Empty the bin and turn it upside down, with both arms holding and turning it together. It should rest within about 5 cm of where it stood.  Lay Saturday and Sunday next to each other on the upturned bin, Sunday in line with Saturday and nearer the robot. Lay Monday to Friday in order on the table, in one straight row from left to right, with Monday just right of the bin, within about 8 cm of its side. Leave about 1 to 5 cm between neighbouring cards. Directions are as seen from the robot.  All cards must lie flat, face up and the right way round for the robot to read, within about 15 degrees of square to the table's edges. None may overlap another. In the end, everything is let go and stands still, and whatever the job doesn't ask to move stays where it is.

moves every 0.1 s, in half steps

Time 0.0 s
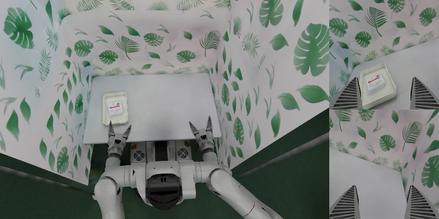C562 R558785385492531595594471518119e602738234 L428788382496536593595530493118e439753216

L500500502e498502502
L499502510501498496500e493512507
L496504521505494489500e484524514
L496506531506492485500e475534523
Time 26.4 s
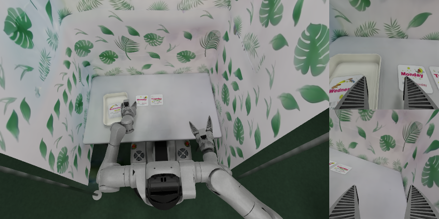C562 R558785385492531595594471518119e602738234 L432820436486564576599503516085e407785300

L498496502
hold
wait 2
L483488494502498500518
L468476488504496500518
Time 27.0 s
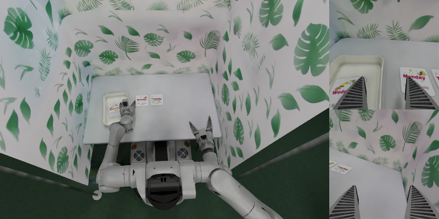C562 R558785385492531595594471518119e602738234 L429817436485562577598502518097e406785298

L440488469502492500513
L414502456500490500505
L407512451498490500505
L411516450498490498500e484492435
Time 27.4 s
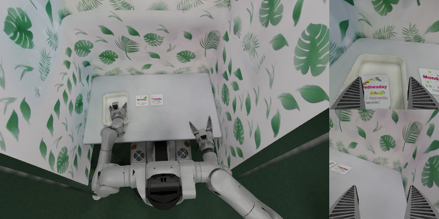C562 R558785385492531595594471518119e602738234 L411816429479561576597502526105e402783289

L441526463498494498500e492494449
L469536476498496498500
L489524489
L495510495
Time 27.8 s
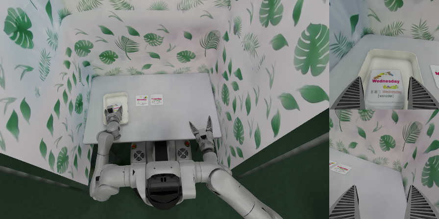C562 R558785385492531595594471518119e602738234 L405820425477562575596501528106e401783284

L502504498
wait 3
L498522514490502497505
L493542529479500495505
L487540538477500495506
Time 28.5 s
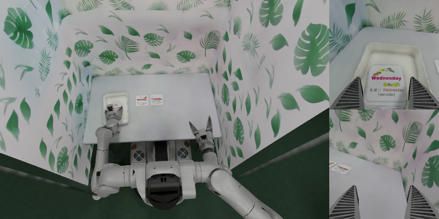C562 R558785385492531595594471518119e602738234 L404827427479570569596502528110e401783290

L491536541479500495505
L493526525488500497500
L501516512e482486514
L506516503e477486497
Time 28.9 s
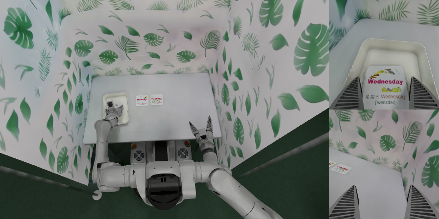C562 R558785385492531595594471518119e602738234 L403831432481575563596502527112e401782300

L496514499
L500510498500500500488
L502506500500500498488
L502504500500500500479
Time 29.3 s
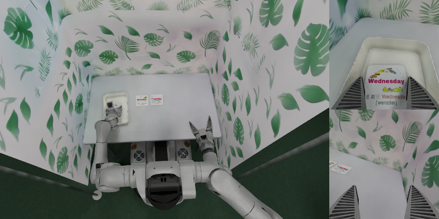C562 R558785385492531595594471518119e602738234 L402833432480575563596502528097e399781299

L504502500500500500487
L504500500500500500493
L504502500500502500493e490494499
L504502498500502500494e490492499
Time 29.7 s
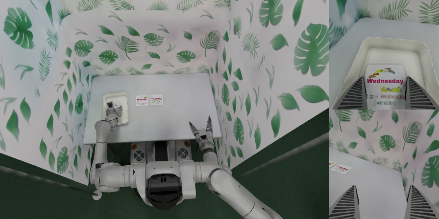C562 R558785385492531595594471518119e602738234 L403833432480575564596502528094e399781299

hold
hold
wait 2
L500490500
L500480500
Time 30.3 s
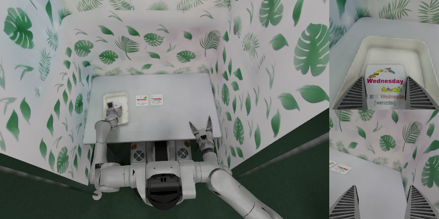C562 R558785385492531595594471518119e602738234 L403833431481575563596502527094e398780299

L498472502
L499468504
L499450504512498503490
L499432506525498507490e478490452
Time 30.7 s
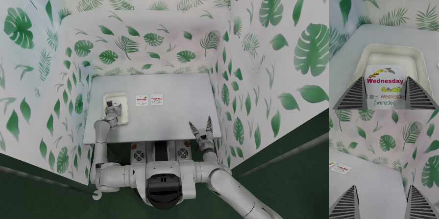C562 R558785385492531595594471518119e602738234 L403824432479571567596502528094e399781299

L539442509525504507504e487496461
L580458514519510506500
L618476526510514501500
L635490532506514499500
